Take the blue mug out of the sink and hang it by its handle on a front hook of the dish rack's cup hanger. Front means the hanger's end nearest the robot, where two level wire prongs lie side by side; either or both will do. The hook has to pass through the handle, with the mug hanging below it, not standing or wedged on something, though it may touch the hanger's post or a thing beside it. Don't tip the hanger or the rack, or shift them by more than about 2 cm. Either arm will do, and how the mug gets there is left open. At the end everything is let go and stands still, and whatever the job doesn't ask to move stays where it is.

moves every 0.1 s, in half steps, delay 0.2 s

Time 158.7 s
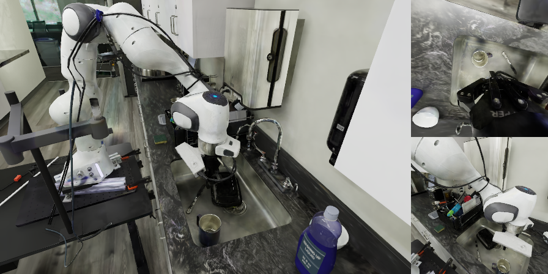C531 R508642408498600508452492587000e420514451

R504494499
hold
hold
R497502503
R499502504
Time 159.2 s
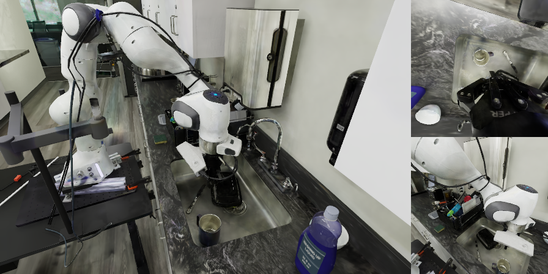C531 R510640407499600508451493587000e420514451

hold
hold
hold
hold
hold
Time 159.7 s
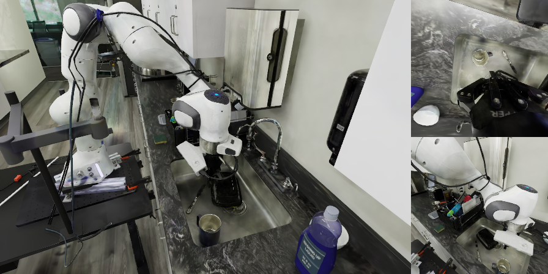C531 R509641408498600508451492587000e420514452

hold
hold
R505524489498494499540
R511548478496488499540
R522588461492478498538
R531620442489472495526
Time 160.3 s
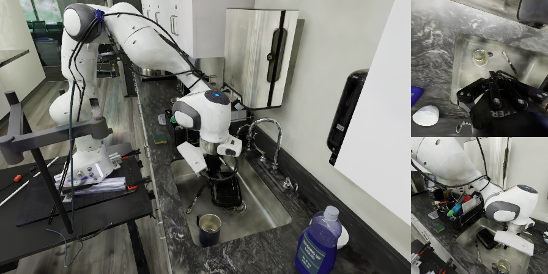C531 R509641408498600508450492586008e422515451

R537640436487472494514
R539650438489472495500
R535640452491478495500
R531628465495484494500
R525612478497490495500
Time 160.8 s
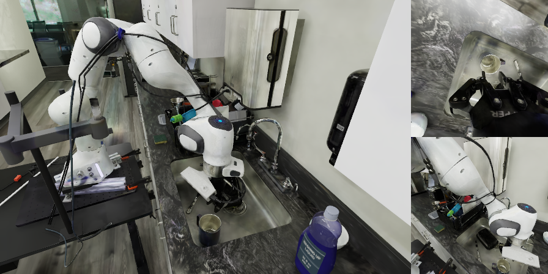C531 R512662399498600502436497577040e434525449

R520598489498496493500
R517590492500498494500
R516586496500498494500
R513574498500500494500
R514562496500500494500
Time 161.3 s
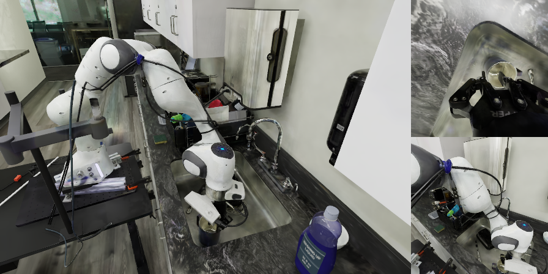C531 R514683396497600500432498574040e445538444

R513540498500500494500
R515522498500500494500
R515508498500500492494
R515500500500500492494
R512498501502500492494
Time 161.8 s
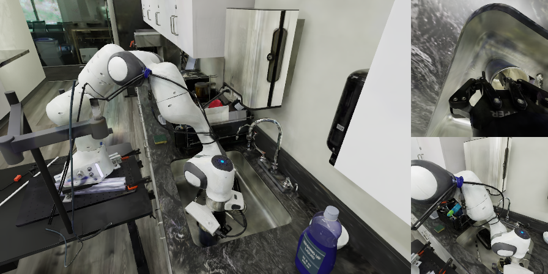C531 R514694396497600500432498573040e449545442

R510498501502500494500
R508498500502500494500
R508498500502500494500
R506498502
hold
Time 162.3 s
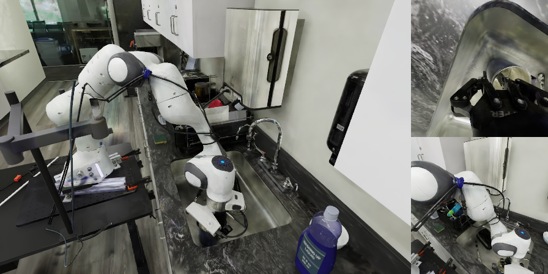C531 R515694395498600500432499573033e449545442

R499498502501500498466
R498496501500500500466
R497496503500500500468
R497496503500500500484
R495496503500500500494
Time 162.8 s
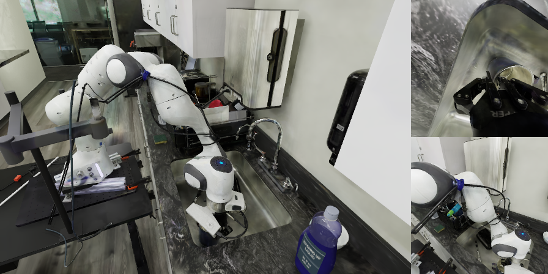C531 R516694395500600501432500573011e449545440

R495498503500500500494
R495498503500500500494
R495498503
R495498503
R495498503
R495498503
R495498503
R496498501
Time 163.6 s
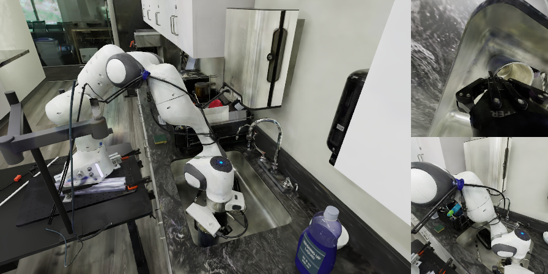C531 R516694395500600500432500573006e449545440

hold
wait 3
R500472500
R500444500
R500396500501502502495
R500354500
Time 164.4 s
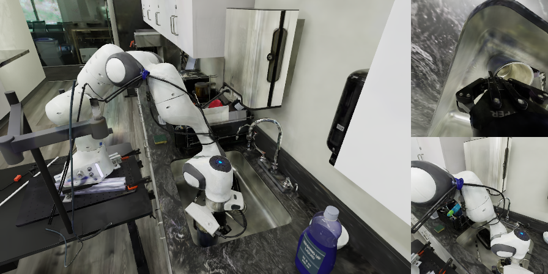C531 R515693396500600501432500574006e448544441

R493318508503504505495
R485298516502506507495
R473296534502510509495
R465302548503512511495
R456316564503514511495
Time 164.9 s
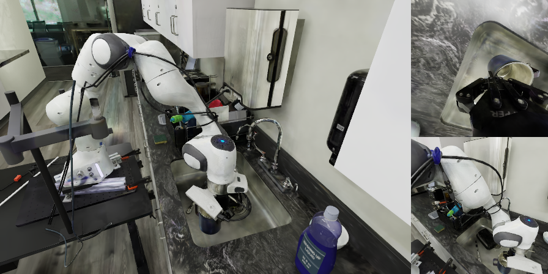C531 R517670397501600504433498574006e439531443

R453326576504516514495
R448338587504518514495
R443344594504520516495
R442350598504522516495
R442352600504522516495
